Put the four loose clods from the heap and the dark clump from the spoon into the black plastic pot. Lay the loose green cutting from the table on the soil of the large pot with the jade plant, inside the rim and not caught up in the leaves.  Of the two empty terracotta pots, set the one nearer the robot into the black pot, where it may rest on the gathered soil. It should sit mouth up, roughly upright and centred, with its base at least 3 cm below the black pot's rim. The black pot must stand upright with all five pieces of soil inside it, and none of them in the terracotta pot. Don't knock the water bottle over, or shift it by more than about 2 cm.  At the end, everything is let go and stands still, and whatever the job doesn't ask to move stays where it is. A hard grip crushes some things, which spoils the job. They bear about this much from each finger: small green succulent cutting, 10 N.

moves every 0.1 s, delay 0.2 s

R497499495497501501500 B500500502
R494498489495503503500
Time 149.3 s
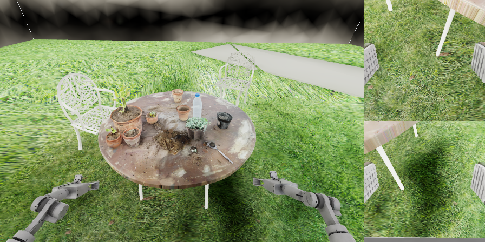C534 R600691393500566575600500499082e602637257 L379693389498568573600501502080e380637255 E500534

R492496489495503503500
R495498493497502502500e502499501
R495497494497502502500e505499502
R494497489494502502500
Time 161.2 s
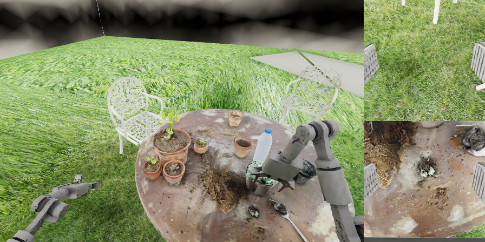C534 R587649359504598519591505459082e613618299 L385686389497568573600501503080e387630254 E500534

B518503508
B518503508
B518503508
B518503508
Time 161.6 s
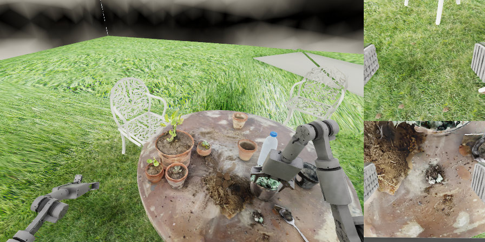C535 R587655360504598520591505459082e613624300 L385691389497568573600501503080e387635255 E500534

B518503509
B518503509
B519503509
B519503508
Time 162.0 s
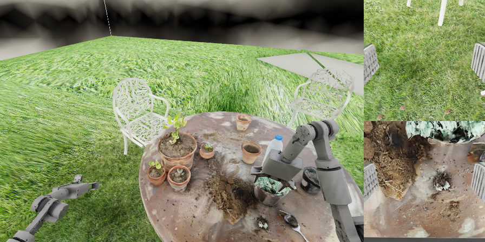C534 R586658363504598520591505459082e611628304 L384695393497568573600501503080e386639259 E500534

B519503508
B518503508
B518503508
B518503508
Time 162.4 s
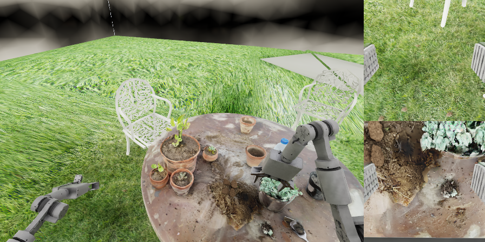C534 R588651363503598520591505460082e615620304 L386688391496568573600501504080e390632256 E500534

B518503509
B518503509
B518503509
B518503508
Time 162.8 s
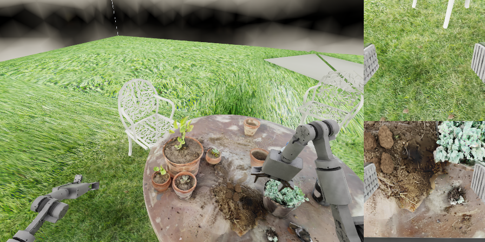C534 R587654358504598519591505458082e612623298 L386691390498568573600501502080e387635255 E500534

B518503508
B518503508
B518503509
B518503508
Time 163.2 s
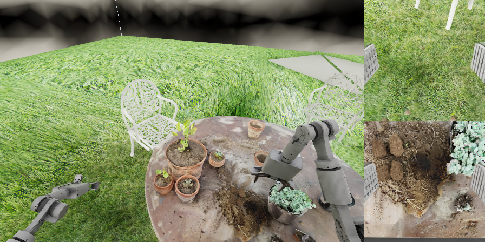C535 R583657353504598519590505457082e607626293 L381694387498568573600501501080e381638253 E500534

B519503508
B519503509
B519503508
B518503509
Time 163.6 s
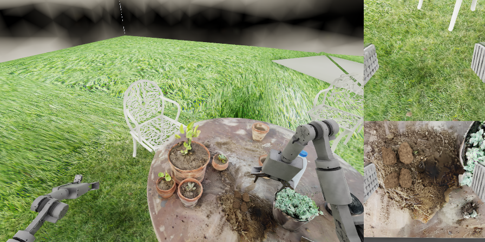C535 R587654357504598520591505459082e612623297 L385691386497568573600501503080e387635252 E500534

B518503509
B518503508
B518503508
B518503508
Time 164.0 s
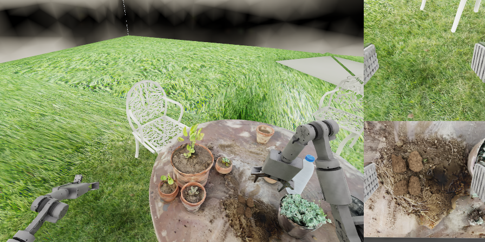C535 R590655358504598520591505459082e615625299 L387692388497568573600501504080e390636253 E500534

B518503508
B518503509
B514502506
B509501504
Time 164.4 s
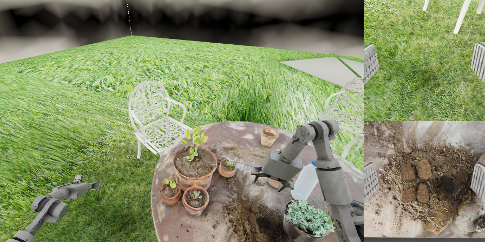C534 R585654360504598519591505458082e610623300 L383691391497568573600501503080e384635256 E500534

hold
hold
hold
E322603
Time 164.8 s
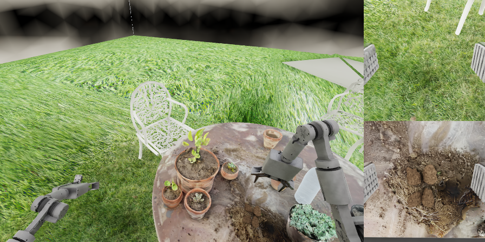C534 R589654358504598519591505458082e614623298 L387690389497568573600501503080e388634254 E497536

E322603
E364561
E435515
E484502
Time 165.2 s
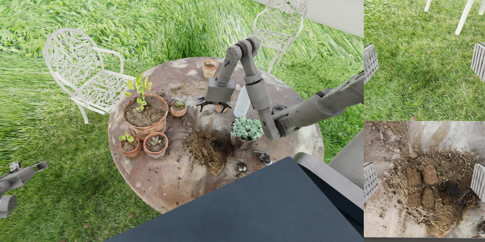C553 R536651381496598519600505496082e582620336 L338687333470568567591501541080e390631209 E476552

hold
hold
R499504496499505500464
R498509491497511501464
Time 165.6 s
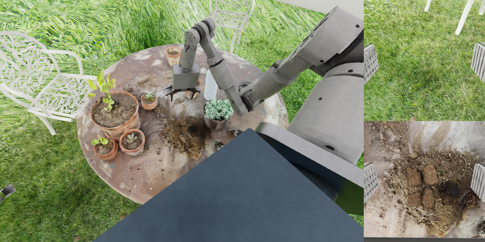C555 R500650384491598518598505521082e556619351 L319687289454568557579501562080e401631182 E465554

R498506493498507501471
R499506493498507500491
R499508491497511501507e498503494
R497509490497510501505e500503494
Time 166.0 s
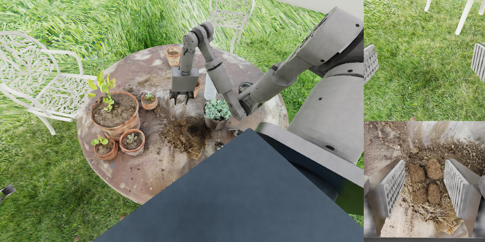C555 R499652382492598516599506509039e554621347 L319687289454568557579501562080e401631182 E465554

R499509492498510500500
R498509490497512501500
R498509490497511501500
R498509491497511500500
